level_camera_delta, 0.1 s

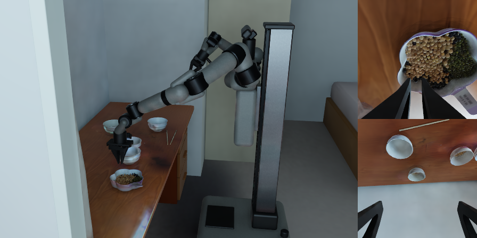R 66 475 2040, -56 83 0, -12 -8 -99, 89. L -255 748 1513, -3 100 -8, 98 1 -17, 12. Camera 845, 0 34 94, 100 0 0

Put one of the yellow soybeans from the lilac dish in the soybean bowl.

L501517464501494499499
